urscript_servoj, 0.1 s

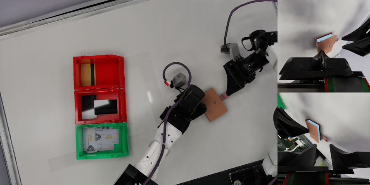R joints -12 133 101 -82 -33 -38, 331 -298 46, -22 61 -76, 24 -72 -65, 49. L joints -52 134 101 -22 13 -75, 295 -182 35, 16 -57 -81, 27 -76 59, 0. Camera 294 66 1162, 10 -3 -99, -27 -96 0
servoj([-0.2171, 2.3250, 1.7701, -1.4348, -0.5810, -0.6595]) # right
rq_move(108) # right
servoj([-0.9086, 2.3454, 1.7621, -0.3919, 0.2258, -1.3018]) # left
rq_move(255) # left

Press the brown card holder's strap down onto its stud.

servoj([-0.2177, 2.3281, 1.7793, -1.4610, -0.5923, -0.6592]) # right
rq_move(106) # right
servoj([-0.9148, 2.3562, 1.7607, -0.3816, 0.2016, -1.2817]) # left
